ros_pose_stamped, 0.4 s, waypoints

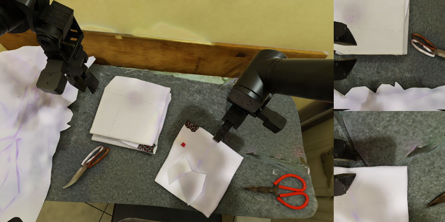R 380 -155 22, -25 15 -96, -81 50 29, 25. L 446 298 178, 0 0 -100, 8 100 0, 26. Camera 157 12 758, 38 4 -92, 11 -99 0
right_pose: {position: {x: 0.3800, y: -0.1546, z: 0.0223}, orientation: {x: 0.482, y: -0.863, z: -0.130, w: 0.072}}
right_gripper: {position: 0.0246}
left_pose: {position: {x: 0.4463, y: 0.2984, z: 0.1784}, orientation: {x: -0.039, y: -0.999, z: -0.001, w: 0.000}}
left_gripper: {position: 0.0256}

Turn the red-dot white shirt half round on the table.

right_pose: {position: {x: 0.3779, y: -0.1514, z: 0.0144}, orientation: {x: 0.484, y: -0.862, z: -0.131, w: 0.072}}
right_gripper: {position: 0.0260}
left_pose: {position: {x: 0.4462, y: 0.2982, z: 0.1784}, orientation: {x: -0.039, y: -0.999, z: -0.001, w: 0.001}}
left_gripper: {position: 0.0259}
